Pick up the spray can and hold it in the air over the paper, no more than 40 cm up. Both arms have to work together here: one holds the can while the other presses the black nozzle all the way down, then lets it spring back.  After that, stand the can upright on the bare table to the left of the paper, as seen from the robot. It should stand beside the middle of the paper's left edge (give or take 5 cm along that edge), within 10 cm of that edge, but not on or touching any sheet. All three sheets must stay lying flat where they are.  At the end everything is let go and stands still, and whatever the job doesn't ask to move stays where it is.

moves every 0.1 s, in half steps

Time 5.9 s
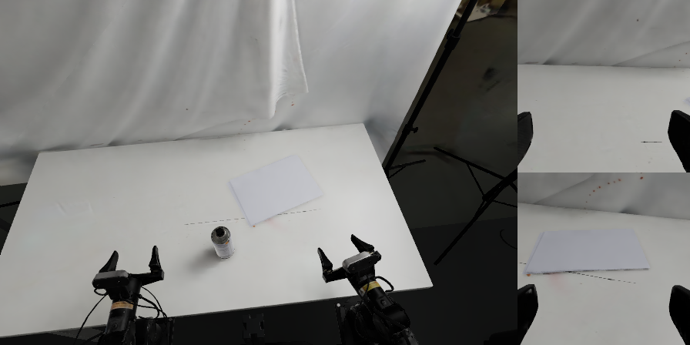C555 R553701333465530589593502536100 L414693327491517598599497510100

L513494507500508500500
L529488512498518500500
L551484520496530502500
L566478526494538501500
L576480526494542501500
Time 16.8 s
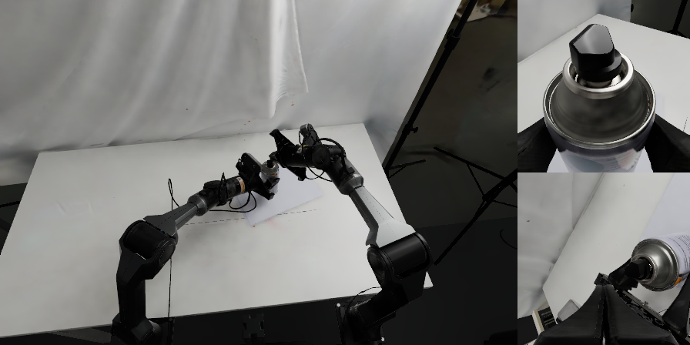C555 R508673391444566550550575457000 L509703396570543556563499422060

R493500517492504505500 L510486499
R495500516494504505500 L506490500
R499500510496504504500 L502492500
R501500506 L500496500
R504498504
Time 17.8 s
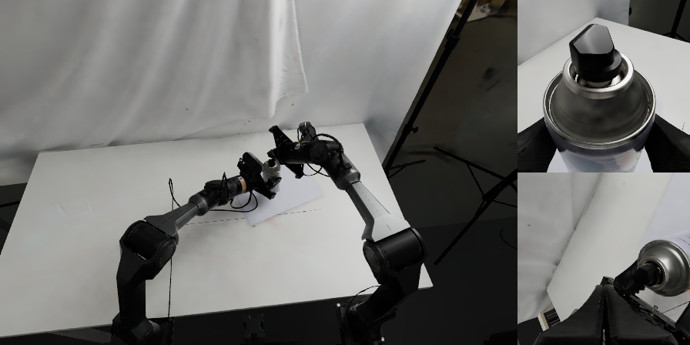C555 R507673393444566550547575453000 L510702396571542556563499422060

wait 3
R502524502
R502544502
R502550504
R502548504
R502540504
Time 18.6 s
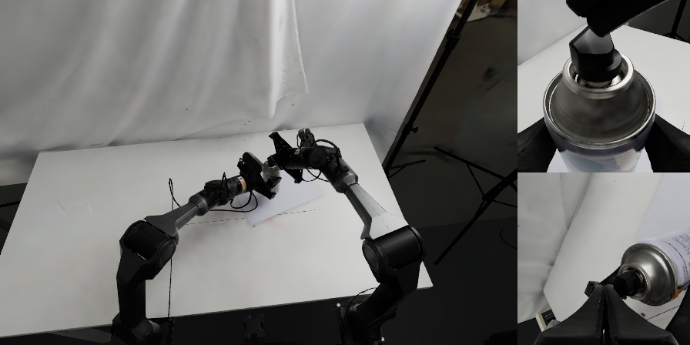C555 R507679393443567549547574452000 L510702396571542556563499422060

R502534504
R502524504
R504522502
R504528500 L502496498
R504532500 L502496498
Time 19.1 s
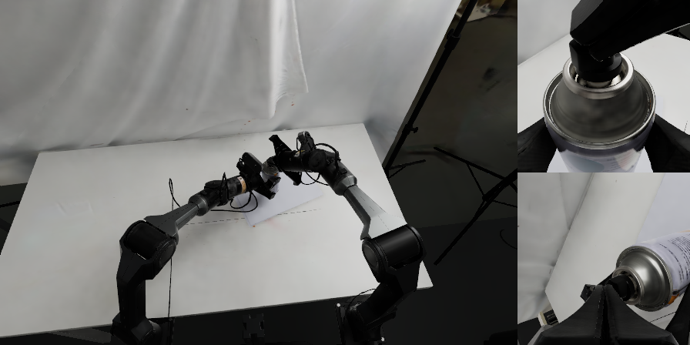C555 R507682394442565550545576454000 L510703397570543557564499423060

R506536500 L504494498
R506538500 L504492498
R506540499499498494500 L504492498
R506536499497498494500 L504490498
R508536499497500494500 L506490499
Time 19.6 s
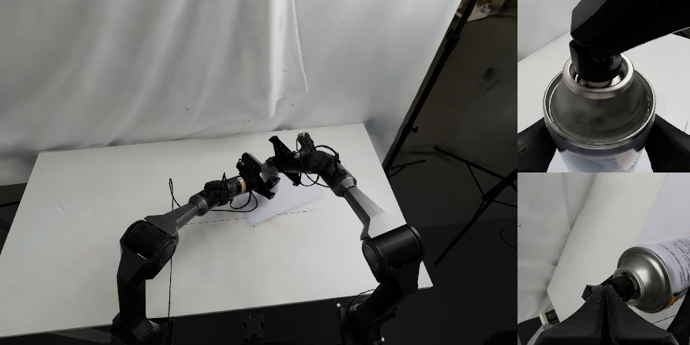C555 R506683394442563551545577455000 L509704397570544557564498423060

R508536497497500494500 L506490497
R508536497497500494500 L506490497
R508536497495500494500 L506490497
R508536497495500494500 L506490499
R506532499495500494500 L504492498
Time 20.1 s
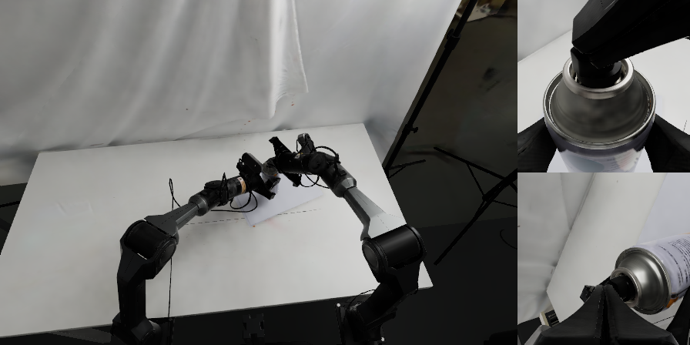C555 R506684394442563551545577455000 L509704397570544557563498423060

R506528499497500494500 L504492498
R504524498496500496500 L502490500
R504522498 L502490500
R504520498496498496500 L502488500
R504520498496498496500 L502488500
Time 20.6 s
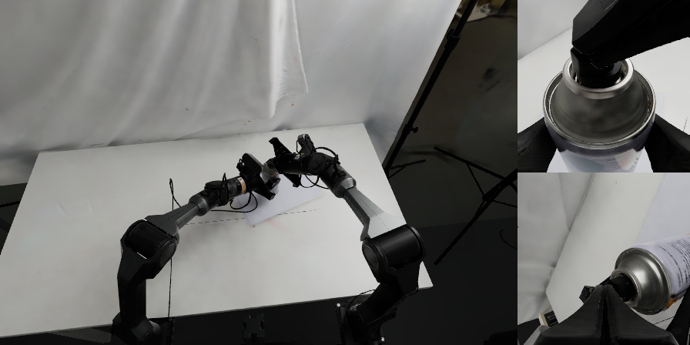C555 R507685394442564551545577455000 L509704397570544556563498423060

R504520498496498496500 L502490500
R504520498496500496500 L502490498
R504520498 L502490500
R504520498 L502490500
R504520498494500498500 L502490500
R504520498494500498500 L502492500
R504520498494500496500 L502492500
R504520498494500496500 L502492500
R504520498 L502492500
R504520498 L502492500
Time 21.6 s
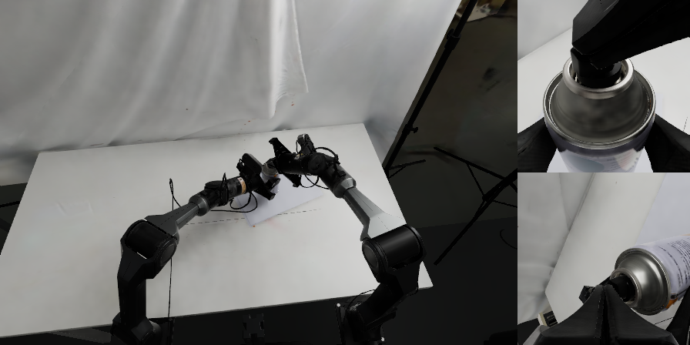C555 R507684394442563551545577455000 L509704397570544556563498423060

R504520498 L502492500
R504520498 L502494500
R504520498 L502494500
R504520498 L502494500
R504520498 L502494500
R504520498 L502494500
R504520498 L502494500
R504520498 L502496498
R504520498 L502496498
R504522498494500498500
R504522498494500498500
R504522498494500496500
R504524498494500496500
R504502498494500498500
R504480498494500498500
R504462498494500496500
R504450498494500496500 L500508498
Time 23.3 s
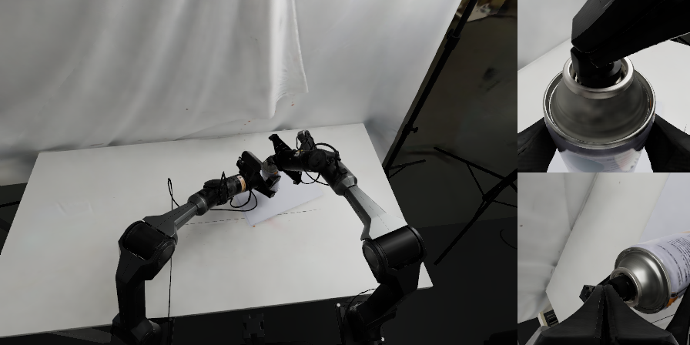C555 R506681394442564551546577455000 L510701397571542557563499423060

R517446487496506498500 L481520492
R528442476498512500500 L459530489494496505490
R541450461498512500500 L425540486492488505490
R550456452500510500500 L396552493487480507490
R548462450500508500500 L383568502483474509490
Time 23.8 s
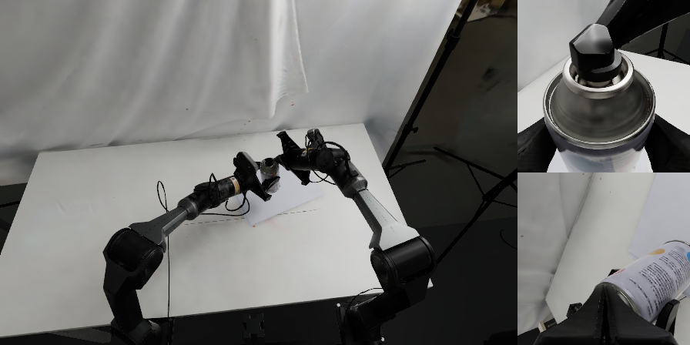C555 R514675389448568552544573448000 L507690390576533556558503419060

R546454448504506502500 L373590506479470512490
R527448464508504505500 L401604506475474514490
R531448462508504505500 L400606502475476514490
R531450462508504505500 L400604498475476512490
R540450453508504505525 L386604493475472512490
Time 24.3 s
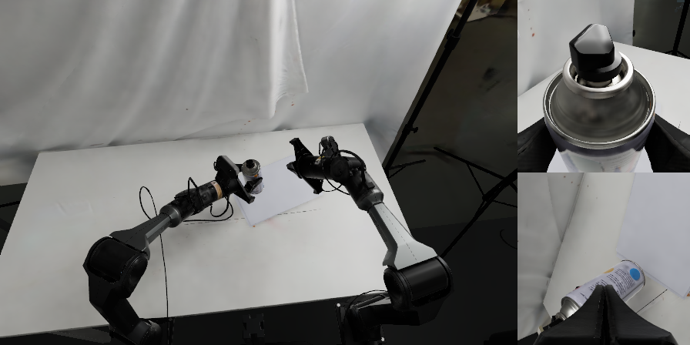C555 R522673382451569553543572446004 L493690388572532562564503424060

R544450447508504505525 L378608492475468512490
R529454460510502503516 L402606496473474512490
R523456466510500505500 L410604495473476512490
R519456469510500505525 L406616490473470510490
R521458468508500505525 L395628485473462510490
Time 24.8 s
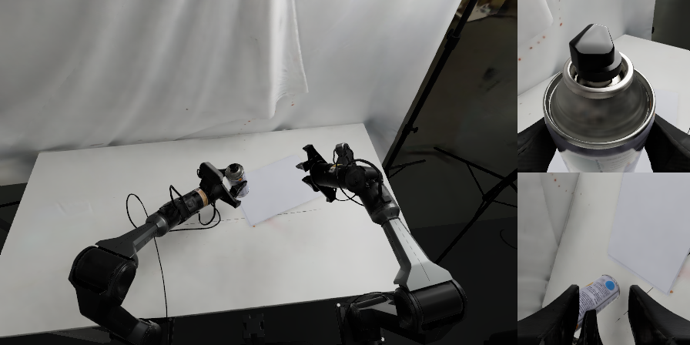C555 R530672375453569555542572445043 L481693386565532569572503431060

R510458475508500505512 L411622489471466510490
R508458477508500505500 L419618489471470510490
R501460484510498505526 L435624491471474508490
R499460488510498505526 L441634489471476510490
R495462492510498505512 L449640488471478510490
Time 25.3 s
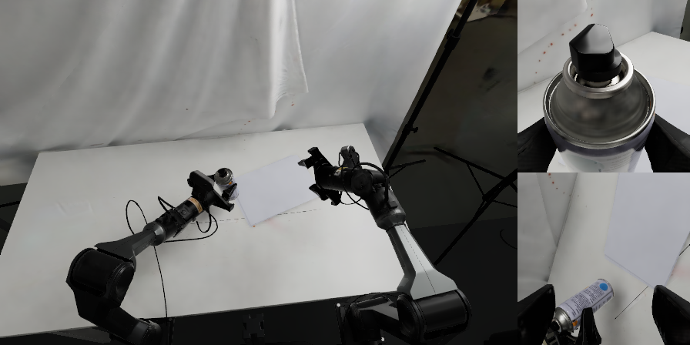C555 R532671373453569555542572444074 L472698387555530578581503441060

R493462491507498507500 L453644486469480509490
R493462491507498507500 L459640483467484509490
R493462491509498507500 L464634479467486509490
R495466494508498505500 L468624479467490509490
R496474498506500502525 L470622477467492509490
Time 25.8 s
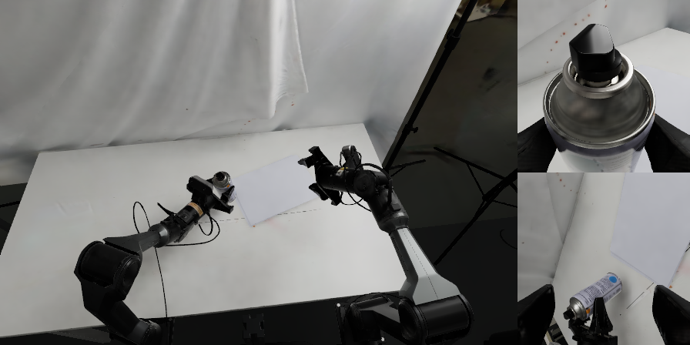C555 R531668372451567556540574447081 L470703387551530581584503446060

R498484500504500500525 L470624477467492509490
R498494500502500500513 L470626475467492509490
L470630475467494509490
L470622475467494509490
L470616475467494509490
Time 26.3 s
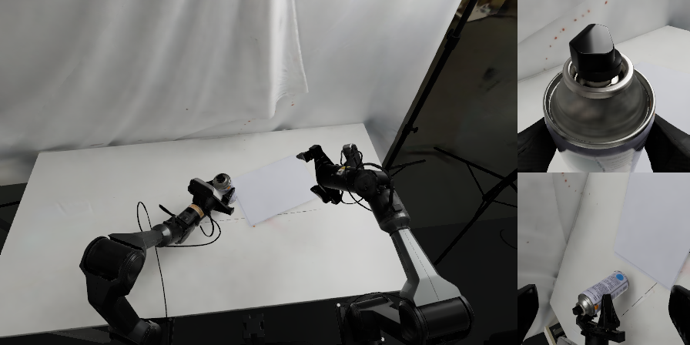C555 R531667372451566557540575447099 L470706387550529581584503446060

L470612475467494511490
L470610475467494509490
L468610475465492509490
L468610475465492509490
L474594478469494509490
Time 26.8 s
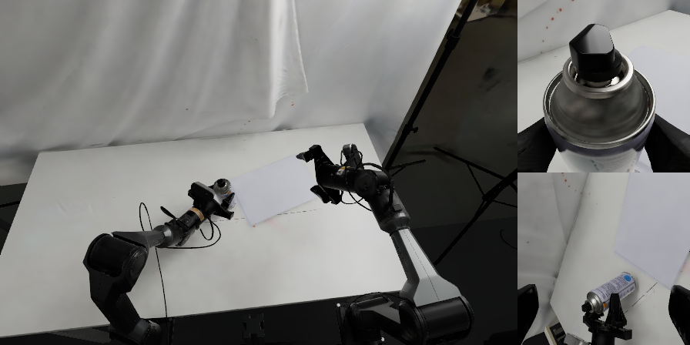C555 R531667372451566557540575447099 L469714385549537579585501447060

L479564484479496506490
L487530493490496503490
L494510498
hold
hold
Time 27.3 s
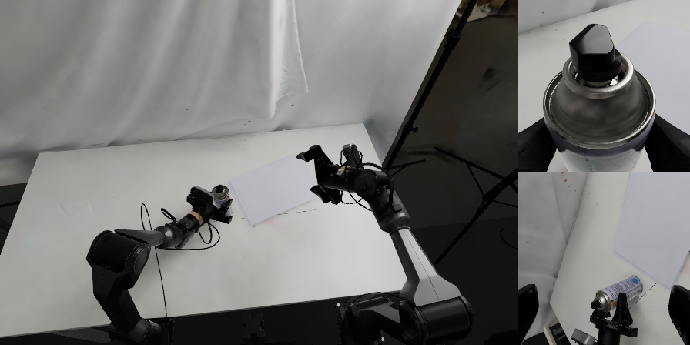C555 R531667372451566557540575447099 L467720384547543577586500448060

L500500500500500500540
L500500500500500500540
L500500500500500500532
L500502500500500500512
hold
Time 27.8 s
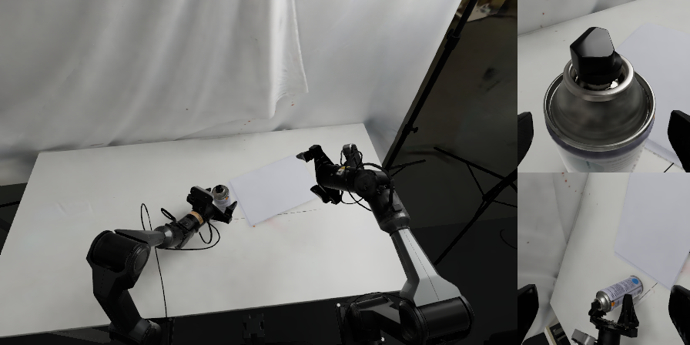C555 R531667372451566557540575447099 L467719384547543577586499448099

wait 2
L491494483
L483486468
L470472447
L465464435
L472472446
